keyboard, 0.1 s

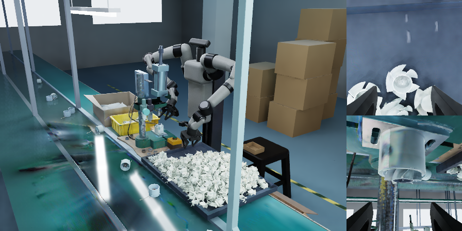R -67 669 1801, -48 67 -56, 76 1 -65, 53. L 86 738 1535, -14 96 25, 87 0 49, 50. Camera 823, 0 34 94, 100 0 0

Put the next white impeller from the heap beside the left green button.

L> d1 s2 z2
